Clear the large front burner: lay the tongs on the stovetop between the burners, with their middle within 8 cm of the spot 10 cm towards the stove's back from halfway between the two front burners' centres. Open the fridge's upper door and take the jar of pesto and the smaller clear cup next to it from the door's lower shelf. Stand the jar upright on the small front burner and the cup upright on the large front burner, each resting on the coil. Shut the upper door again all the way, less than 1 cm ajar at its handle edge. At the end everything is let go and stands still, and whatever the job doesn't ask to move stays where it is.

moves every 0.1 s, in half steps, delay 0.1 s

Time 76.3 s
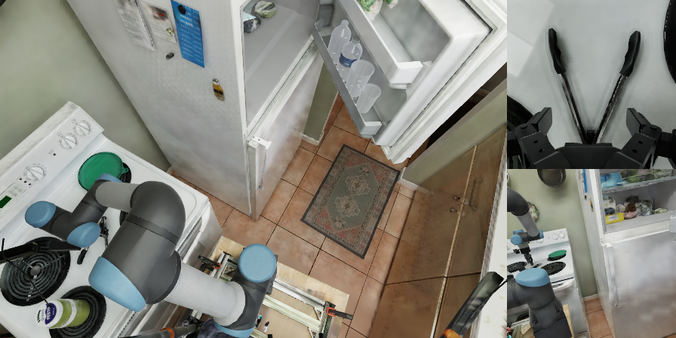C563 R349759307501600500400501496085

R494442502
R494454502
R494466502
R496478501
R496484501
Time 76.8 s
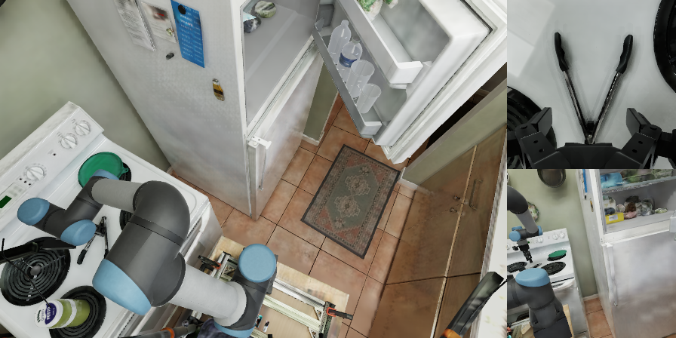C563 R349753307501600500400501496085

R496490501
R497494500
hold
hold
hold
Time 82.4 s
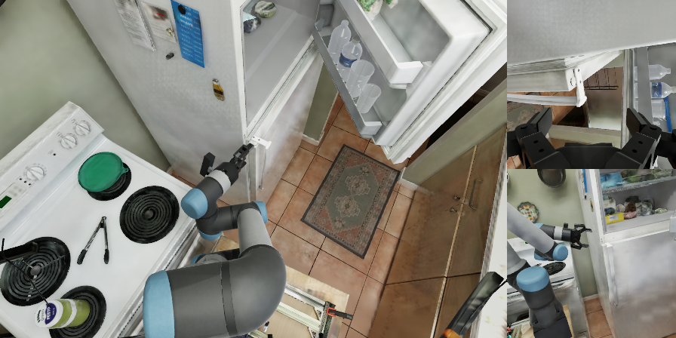C563 R498704369551535578532408521085

R577470600527524549500
R608458620534532560500
R643446635544538571500
R678432639549542577500
R712420633556546582500
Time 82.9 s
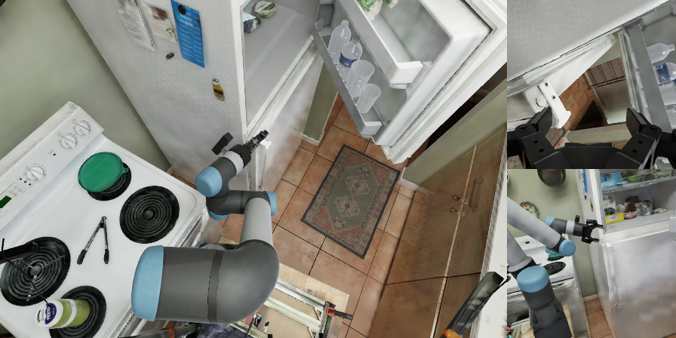C563 R510700384552538576556417503085

R674434598544536562500
R696424581548538564500
R716416564551538564500
R744404547557540567500
R698422531546532553500
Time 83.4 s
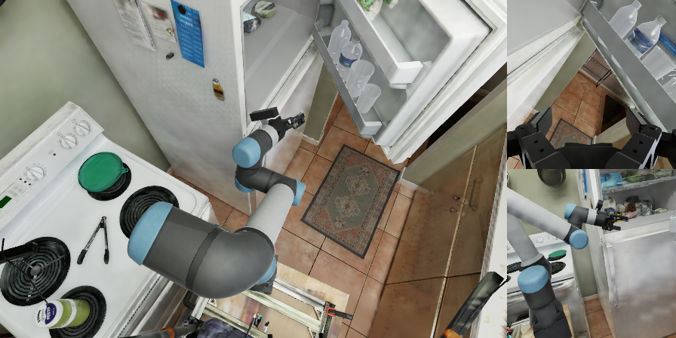C563 R540689400554538575579446470085

R705416512548532551500
R705414493548530548500
R708410480549530547500
R698412468547528544500
R670422463540524537500
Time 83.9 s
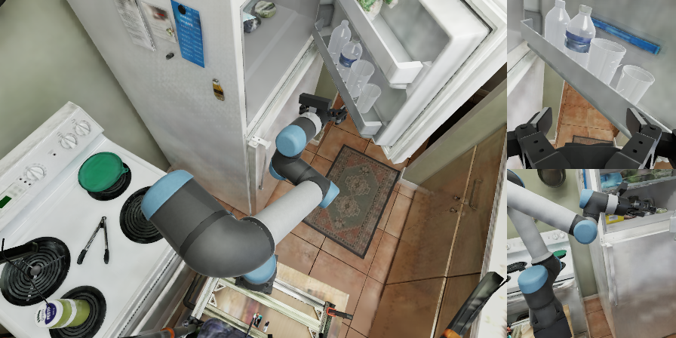C563 R571676401557534575582479447085

R628440467529518527500
R582460476520512517500
R549476486511506509500
R526486493507502505500
R511492498
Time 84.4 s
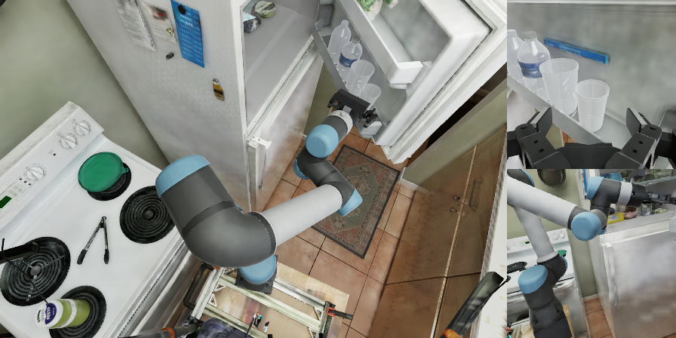C563 R589668397559531574578499438085

R506494500
R503496500
R501496502
hold
hold
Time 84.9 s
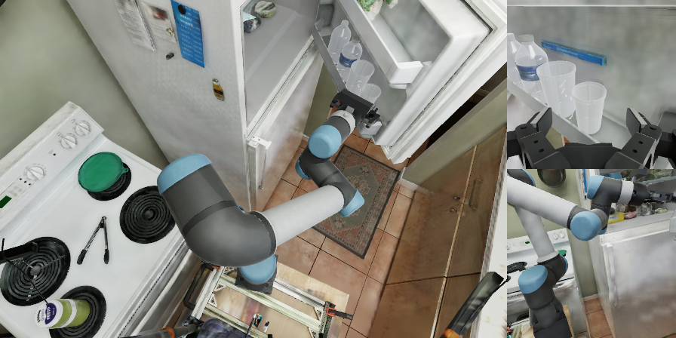C563 R591668397559531575578500438085

hold
hold
hold
R508504509498498501487
R515508517498494501487
R521512527500492500487
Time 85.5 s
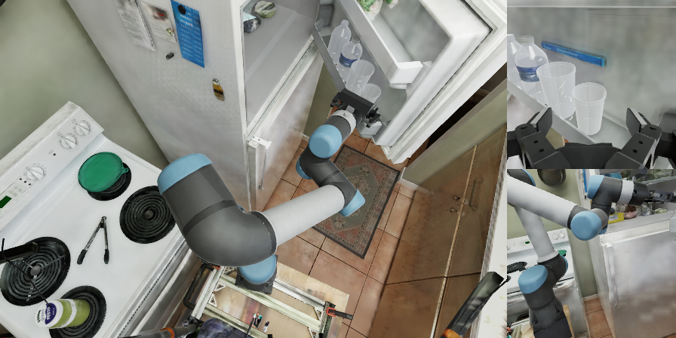C563 R591667397559531575578500438085

R525514531500490500490
R529516533500490500500
R529516533499488498500
R530516535499488498500
R530514535499488498500
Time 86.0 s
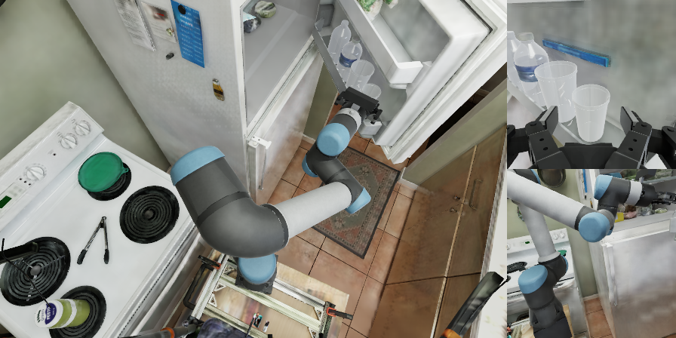C563 R595670402555531577581500442072

R529514533500490500500
R528512532502490499500
R521510524502492499500
R520510523502494499500
R518508521
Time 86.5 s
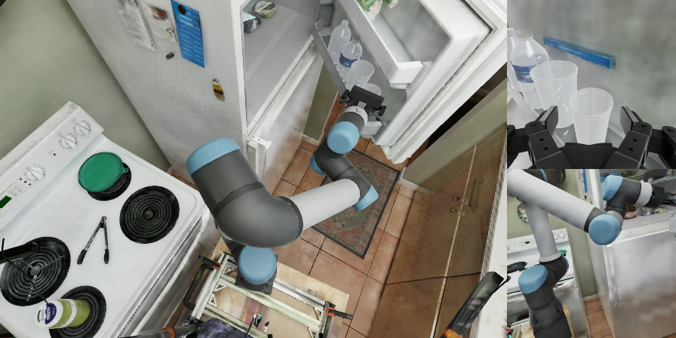C563 R599672407551531580584500446072

R517508520499496498500
R516508521
R514508519
R512508519
R510506515
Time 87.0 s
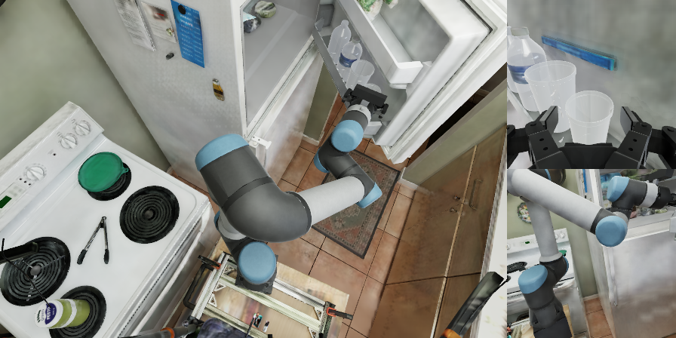C563 R601673409550531581585500448072

R509506513
R509504513
R506504513
R506504513
R505504512
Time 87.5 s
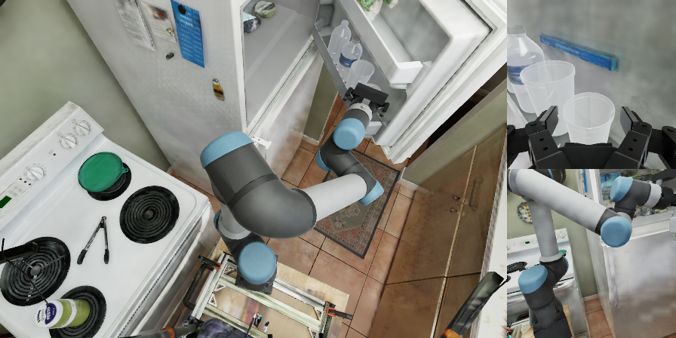C563 R603674412549531581586500448072

R506502510500498500500
R505502509
R504502507
R502502506
R502502506
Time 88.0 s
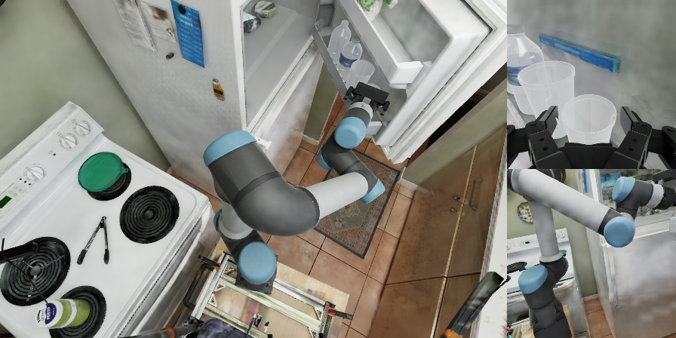C563 R603674413549531581586500449072

R502502506
R504502507
R504502507
R504502507
R504502507
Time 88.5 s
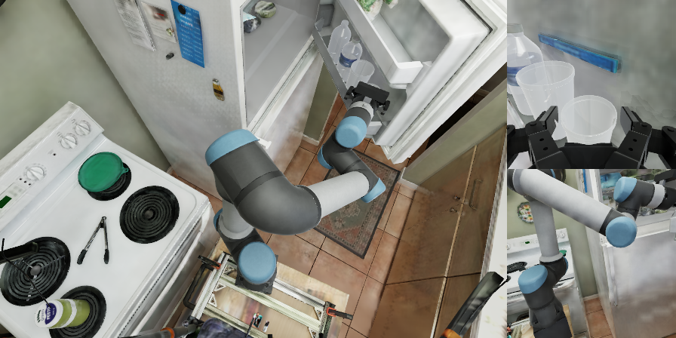C563 R604675414548531582586500449072

R504502507
R504502507
R502502506
R501502504
hold
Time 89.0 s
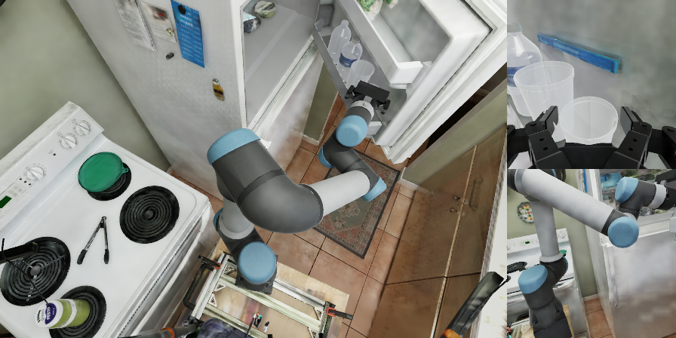C563 R605675415548531582586500449072

hold
hold
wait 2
R500500500500500500460
R500500500500500500460
R500500500500500500460
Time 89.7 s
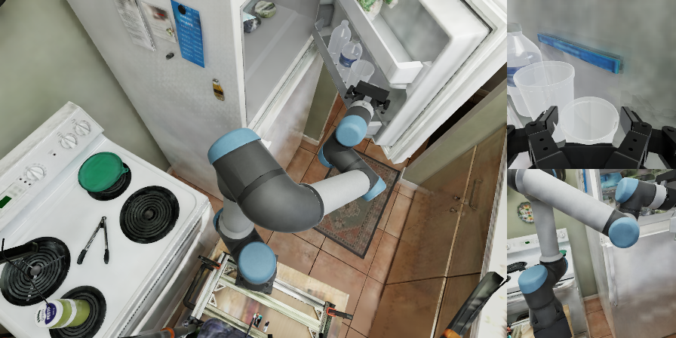C563 R605675415549531582586500449072

R500498497
R500498497500500500460
R500498497500500500460
R500498497500500500460
hold
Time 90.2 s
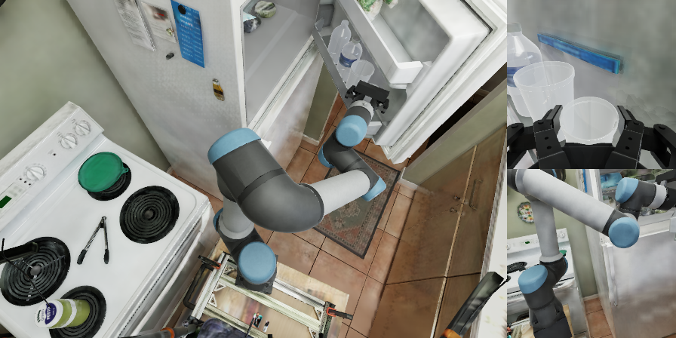C563 R605675415549531582586500449061

R500496494500506500490
R498492491500514500490
R498486486500524500490
R494482481500530500490
R494478478500536500490
R493476477502538499490
R493472480500540500490
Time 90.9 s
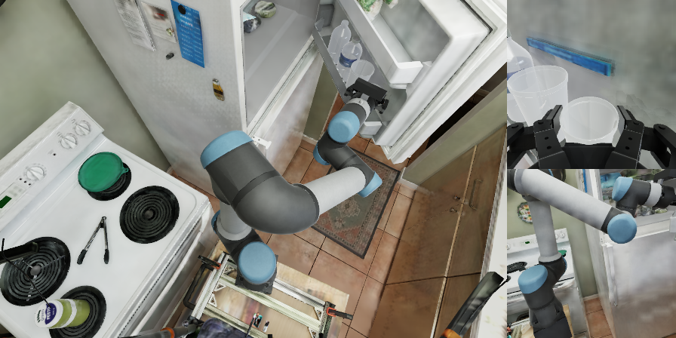C563 R605673413558531575579500439061

R493468483500540500490
R492464485500540500490
R492460488502540499490
R492456491502540499490
R493454492502540499490
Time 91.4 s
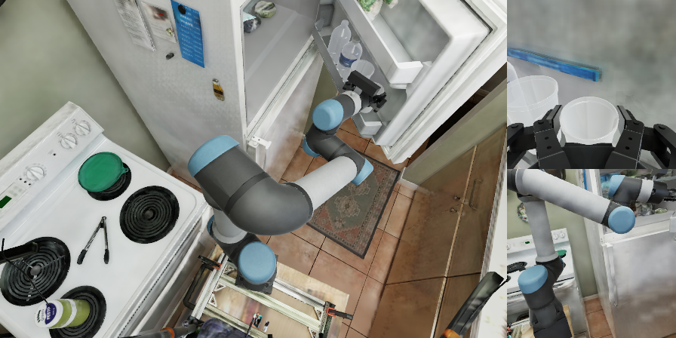C563 R604669410572532561565500424061

R492452494502536499490
R490450495500532500490
R489452496500528500490
R490458498500522500490
R486458496500520500490
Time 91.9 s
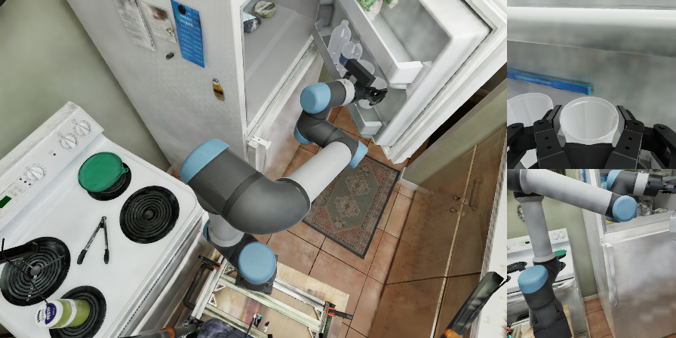C563 R603662409583531547550500413061

R482458495500518500490
R479458494502518499490
R475456493502518499490
R479462494502514499490
R472470493502512499490
